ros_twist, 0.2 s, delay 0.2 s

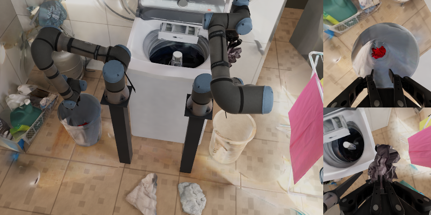R 200 -348 1146, 3 1 -100, -30 -95 -2, 9. L 142 648 452, 2 -6 -100, 77 -63 5, 50. Camera -1080 -152 2264, 59 7 -80, 15 -99 3

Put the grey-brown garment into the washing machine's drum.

right_twist: {linear: {x: -0.010, y: 0.117, z: 0.081}, angular: {x: -0.08, y: -0.08, z: 0.61}}
right_gripper: {position: 0.000}
left_twist: {linear: {x: 0.000, y: 0.000, z: 0.000}, angular: {x: 0.00, y: 0.00, z: 0.00}}
left_gripper: {position: 0.050}
